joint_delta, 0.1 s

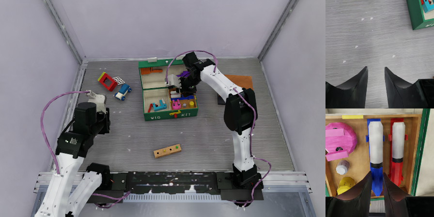R joints 25 124 109 -60 -22 -69, 415 -77 104, 7 44 -89, 99 9 12, 16. L joints -11 38 49 -51 -5 -4, 207 275 213, 76 -6 -65, -9 -100 -1, 24. Camera -159 17 955, 50 2 -87, 0 -100 -2

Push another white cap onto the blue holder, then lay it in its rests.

R501508481518508493484 L500500500500500500499
